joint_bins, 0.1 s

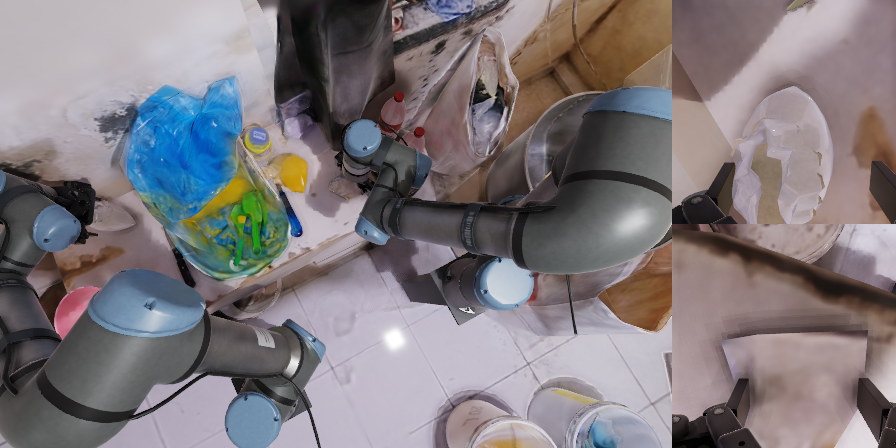R joints -53 -100 -132 -38 90 109, 409 -158 235, 0 0 -100, -95 -30 0, 74. L joints -59 -115 -94 -60 88 146, 611 504 321, 3 -2 -100, -89 45 -3, 88. Camera 152 34 1224, 17 -9 -98, -46 -89 0

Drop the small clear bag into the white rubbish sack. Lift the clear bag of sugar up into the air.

122 137 129 118 128 120 184 125 125 133 120 138 125 255
